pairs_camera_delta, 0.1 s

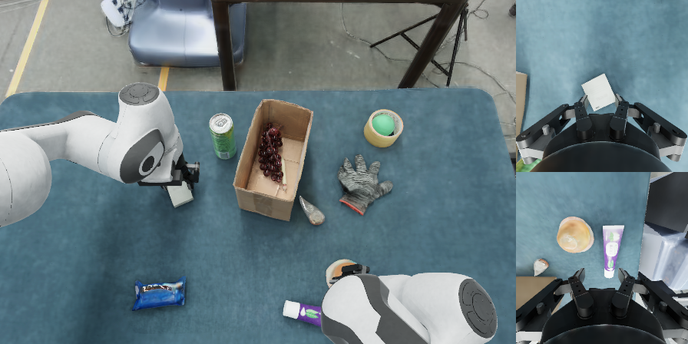R 155 265 727, -36 30 88, -20 90 -39, 68. L -205 33 906, 1 53 85, -100 0 1, 53. Camera 871, 0 -39 -92

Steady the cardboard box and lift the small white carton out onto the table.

R: position x=-1 y=+19 z=-2 rotation rx=+0.2 ry=+2.1 rz=+0.2 grip=-1 | L: grip=-38
